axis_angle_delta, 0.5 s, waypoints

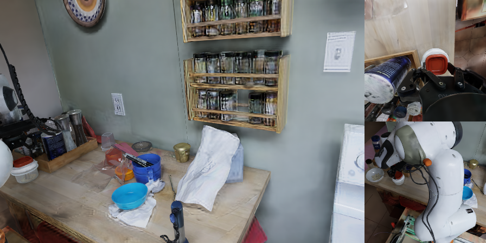R 310 449 82, 0 0 -100, -99 17 0, 71. Camera -84 -595 521, 78 52 -34, 53 -85 -9

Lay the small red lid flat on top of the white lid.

position: -0.1 0.0 0.2; rotation: 0.62 0.66 0.43 0.2; gripper: 8.4
